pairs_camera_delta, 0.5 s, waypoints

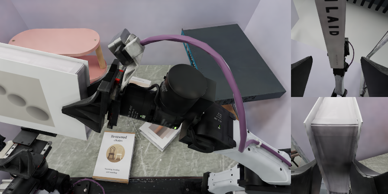R -132 6 321, -96 -26 -6, 13 -65 75, 39. L -269 97 420, 19 -73 -65, -14 64 -76, 85. Camera 844, -1 -57 -82

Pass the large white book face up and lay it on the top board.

R: position x=-3 y=+3 z=+4 rotation rx=-0.8 ry=+0.6 rz=-0.8 grip=-10 | L: position x=+0 y=+1 z=-1 rotation rx=+0.8 ry=+0.2 rz=-0.1 grip=-1
